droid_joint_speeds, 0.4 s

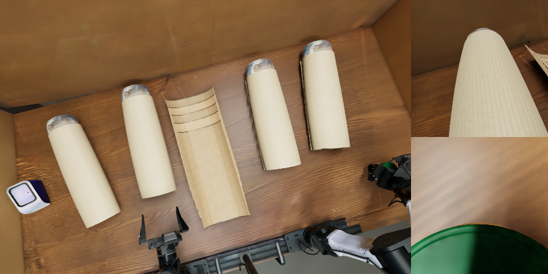R joints -74 99 53 -23 -19 -37, 153 -584 47, 41 -26 -87, -56 -83 -2, 92. L joints 5 0 0 -3 8 18, 241 242 186, 100 -6 -5, -7 -96 -27, 103. Camera 313 70 1034, 15 -4 -99, -28 -96 0

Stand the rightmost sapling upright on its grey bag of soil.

[-0.03, -0.34, 0.17, -0.50, -0.07, 0.11, 0.11, 0.00, 0.00, 0.00, 0.00, 0.00, 0.00, 0.00]
